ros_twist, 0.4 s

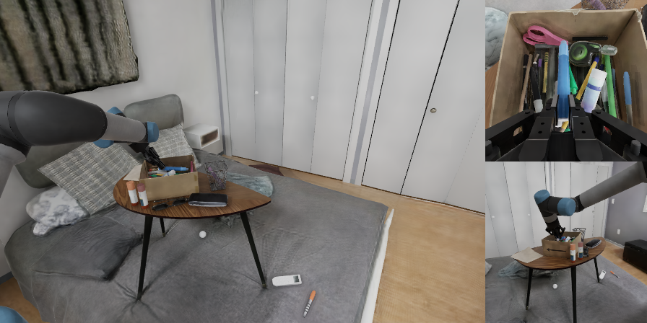R 804 117 105, 19 -51 -84, -93 -37 1, 11. Camera -145 -395 572, 90 14 -41, 14 -99 -2

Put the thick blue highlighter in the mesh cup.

twist: {linear: {x: 0.000, y: -0.010, z: 0.050}, angular: {x: 0.06, y: 0.02, z: -0.01}}
gripper: {position: 0.000}
